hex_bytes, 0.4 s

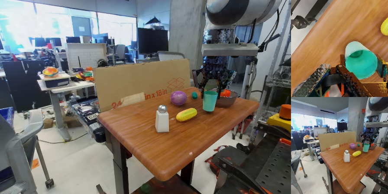R 233 174 494, 1 100 -1, -99 1 16, 50. Camera 238, 0 34 94, 100 0 0

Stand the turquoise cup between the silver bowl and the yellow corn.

7FF7FB83F800800800E16
